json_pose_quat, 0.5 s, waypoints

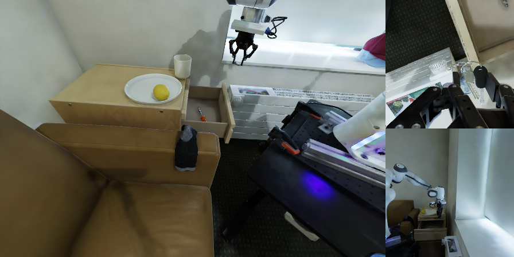R 543 -129 136, 1 4 -100, 93 37 2, 39. Camera 155 574 423, 48 -50 -72, -68 -73 6
{"arm": {"position": [0.543, -0.129, 0.136], "rotation": [0.009, -0.561, -0.827, -0.021], "gripper": 0.039}}

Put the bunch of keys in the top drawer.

{"arm": {"position": [0.599, -0.065, 0.112], "rotation": [-0.014, -0.471, -0.881, -0.038], "gripper": 0.000}}
